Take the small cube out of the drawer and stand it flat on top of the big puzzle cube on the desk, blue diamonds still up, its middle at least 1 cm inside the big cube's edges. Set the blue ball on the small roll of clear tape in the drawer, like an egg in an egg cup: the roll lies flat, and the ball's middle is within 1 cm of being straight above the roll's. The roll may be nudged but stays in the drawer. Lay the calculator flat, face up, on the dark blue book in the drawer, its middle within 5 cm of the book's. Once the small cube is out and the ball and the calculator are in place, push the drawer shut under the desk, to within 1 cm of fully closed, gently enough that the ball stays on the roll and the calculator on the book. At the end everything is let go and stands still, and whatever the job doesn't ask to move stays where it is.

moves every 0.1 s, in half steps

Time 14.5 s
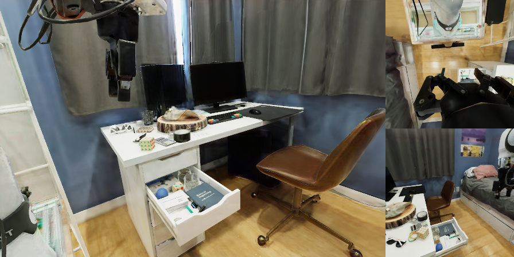C516 R462516350484598492447498585083e380434281

R503520518504494499489
R509542537510486497489
R513562557513480496492
R512576567515476495500
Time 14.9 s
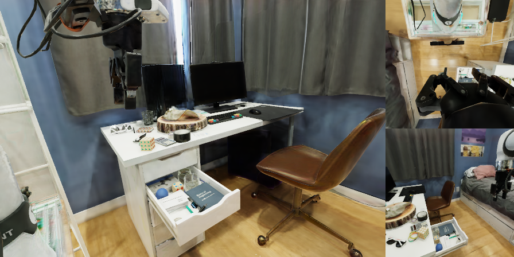C516 R464521354486599495442497582072e382432282

R512580572518476497500
R509564558514480498500
R509562558514480498500
R512562561516478497500
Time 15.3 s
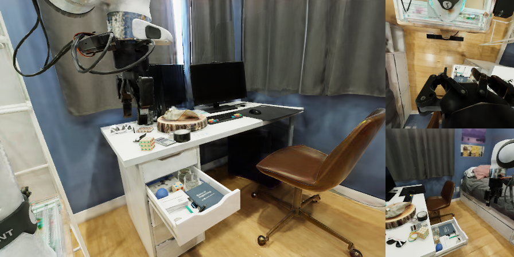C516 R465531362489599500434493575072e389428284

R514568567518476497500
R511558555514480498500
R511562557515480500500
R512564561516478499500
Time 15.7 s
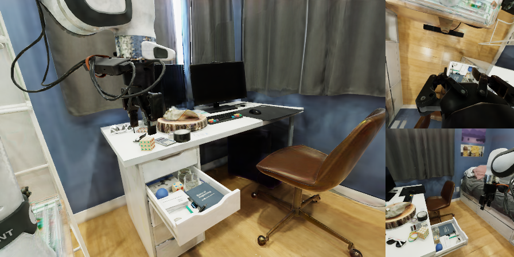C516 R467540371491599505427490568072e397424289

R515572569518476499500
R511562555514480498500
R513564555514480498500
R516566560516478497500
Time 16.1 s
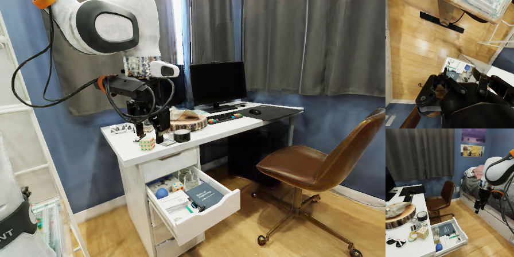C516 R469549379492599511420487559072e407420297

R518572566518476497500
R515562554514480498500
R517566555514480498500
R521566561513480496500
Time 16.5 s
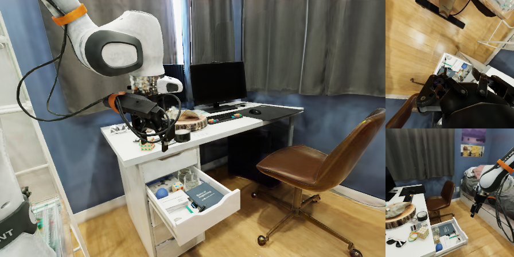C516 R469558386492598518415484549072e418418307

R526570570515476495500
R526560559511480495500
R529564560511480495500
R532568563513478494500
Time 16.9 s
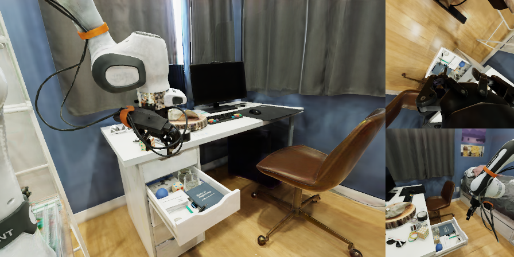C516 R470566394491597524410482540072e426420321

R532574570516476491500
R532564557512480490500
R533568559510480491500
R533570565512478490500
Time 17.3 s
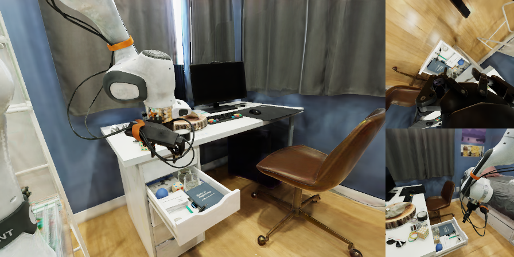C516 R472574401490595529407481531072e431423334

R531574574514476490500
R530564562512480490500
R531568561512480492500
R532570563514480491500
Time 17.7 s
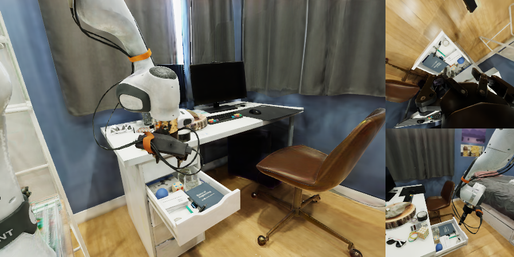C516 R474583409490594534404482520072e436429347

R531574572517476493500
R526562563515480493500
R524566566515480495500
R523568568517480495500
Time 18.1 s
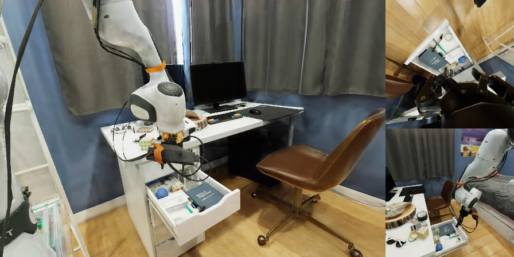C516 R477594418489591539401485508072e442438358

R523572575519476494500
R522560564515480495500
R520566565517480495500
R517568568519480494500
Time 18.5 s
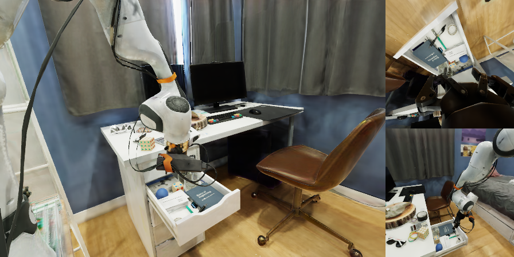C516 R478603426486589544401487496072e446447365

R515574575521476494500
R513562563517480495500
R512566565517480495500
R508568569517480495500
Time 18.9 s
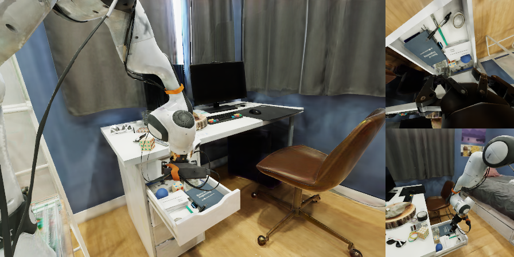C516 R478612434483586548402489485072e450456371

R506572575519478494500
R507562563517482495500
R504564561517482495500
R504560560517484495500
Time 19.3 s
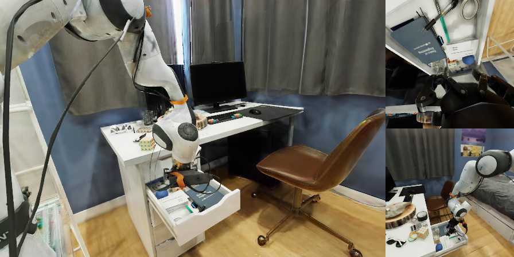C516 R478622441480583552404492475072e452466376

R501556558517484495500
R502550554515486495500
R502544547515488493500
R505528536511492496500
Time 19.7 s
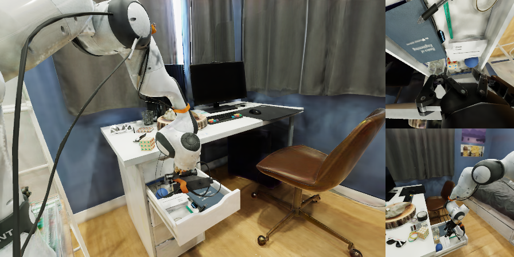C516 R477629447477581554406495468072e453474379

R504522532511494496500
R502516529510494497500
R502514529510494497500e491524513
R502514527510494497500e490524514
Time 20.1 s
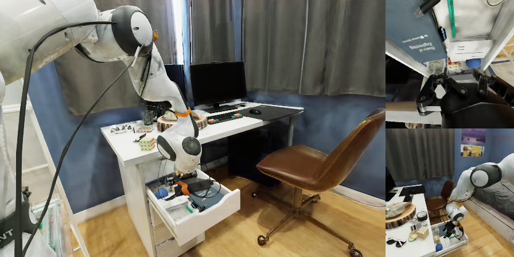C516 R476632449476580556406497465072e454478380

R501514525510494497500
R503516522507494496500
R502514520507494496500
R505508515505496496500
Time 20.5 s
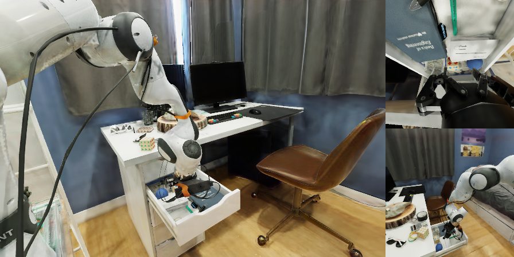C516 R475634451475578557407498463072e453481381

R506504513505498496500
R507500510
R507498508
R507498508
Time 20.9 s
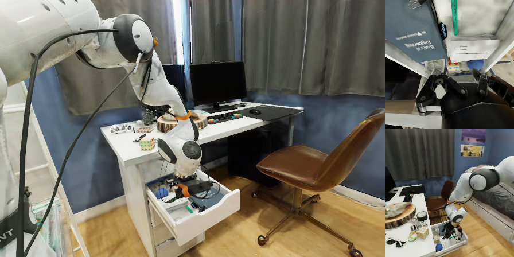C516 R475635452475578557407498463072e453482382

R507498508
R506498506
R503500503
hold
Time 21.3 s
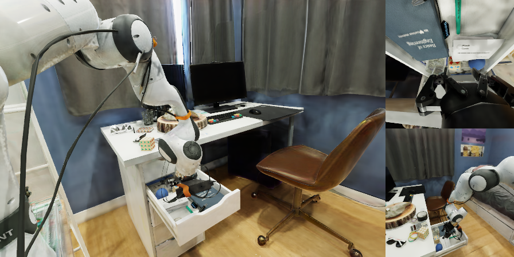C516 R476635453476578558407500462072e452482382

hold
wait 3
R498512513496500499500
R496524526493500498500
R491540538489500497500
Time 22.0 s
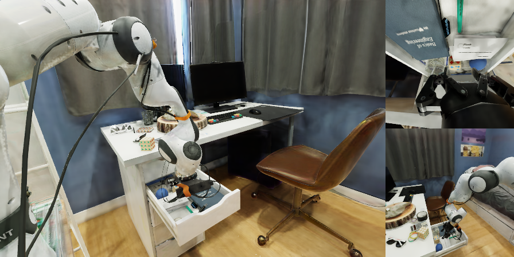C516 R476635454476577559408500462072e452483382

R490550541484500496500
R493548531484500496500
R496546526488502495500
R502542520491502497500
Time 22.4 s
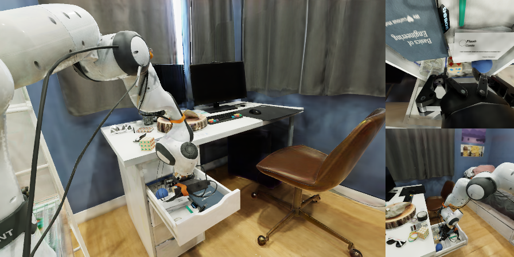C516 R473641460476580555408500460072e448490385

R507538515493504498500
R508532512493504498500
R509528510493504498500
R507524510493504498500
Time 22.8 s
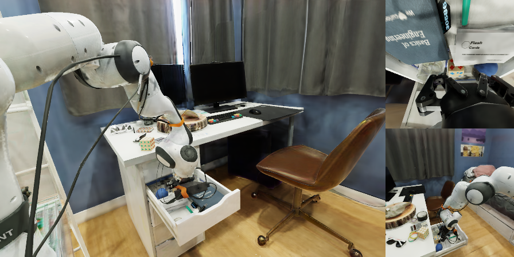C516 R472645462476580555408500460072e448495386

R505522511493504498500
R503522510493502498500
R504520507493502498500
R505516503493504498500
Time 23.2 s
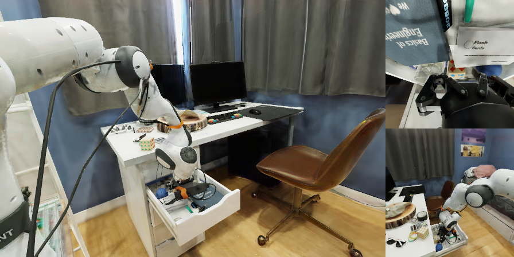C516 R472647464476580555408500460072e447498386

R506510500493504498500
R508508498493504498500
R508504498494504500500
R507504496494504500500
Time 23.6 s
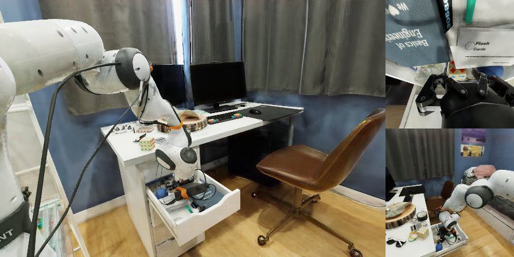C516 R472648464476580555408500461072e447499386

R505502496494502500500
hold
hold
hold
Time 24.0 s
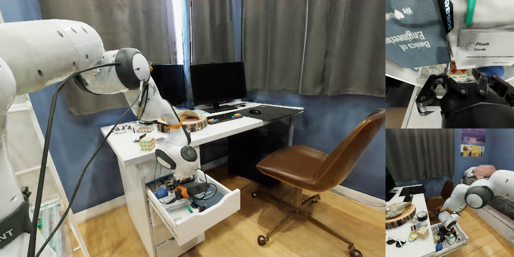C516 R473648464477582553408499461072e447499387

hold
hold
hold
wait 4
R501500502502502499460
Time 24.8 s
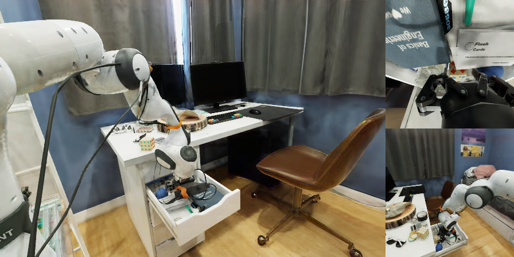C516 R473648464477582553408499461072e447499387

R501500502502502499460
R501500502502500499460
R502498501502500499460
R502498501502500499460
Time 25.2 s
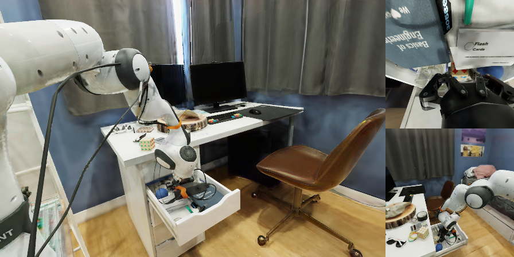C516 R472648464477582553408499461053e447499387

R502498501502500499460
R502498501502500499460
R501498502
hold
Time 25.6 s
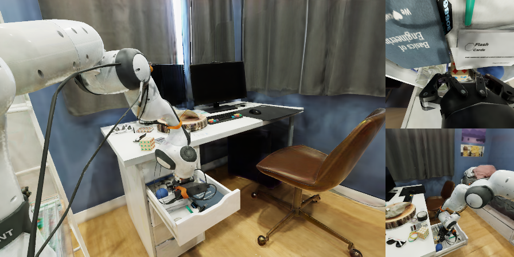C516 R473648464477582553408499462053e447499386

hold
hold
R500474500
R500450500
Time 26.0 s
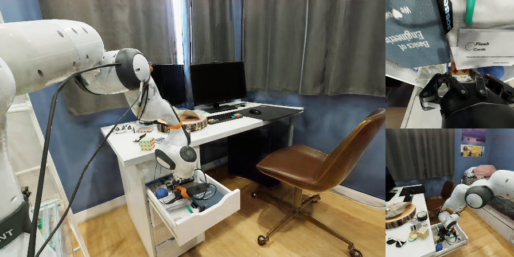C516 R473648464478582553408500462053e447498386

R501418498
R501392491
R510364470
R515346447
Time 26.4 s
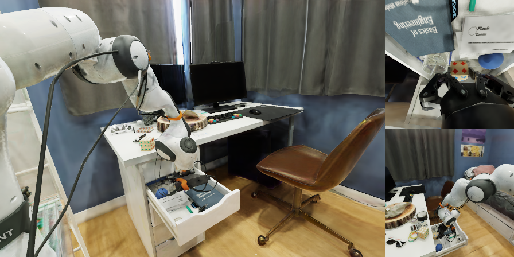C516 R475637466479581555407501462053e447489385

R512332431495498504490
R505370434495498504490
R494364433494498506490
R475358439494498506490
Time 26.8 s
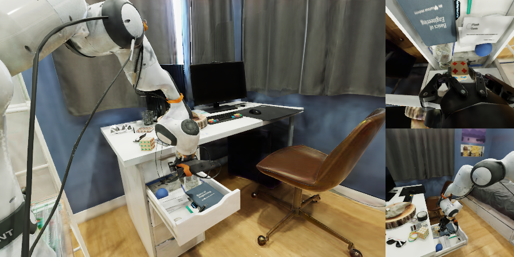C516 R479618462480581555407503462053e447472381

R463340442494496508490
R463370453494498508490
R459360454494498508490
R454356453494500506490
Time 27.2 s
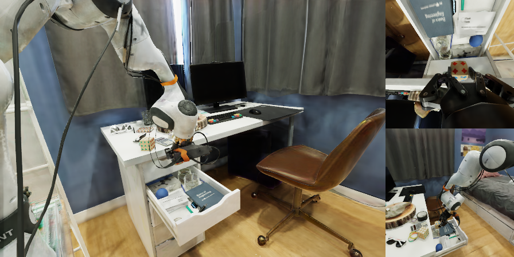C516 R478602459479581555408503461053e445458375

R447342456494500506490
R443328459494500506490
R453366462494500506490
R437376473493502504490
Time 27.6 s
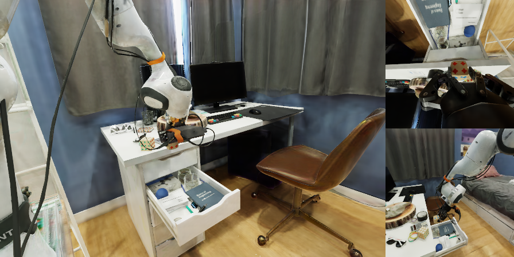C516 R472579459478581555408502460053e438443365

R424386484493502504490
R412410500493502504490
R404428515493502504490
R406448521492502502490
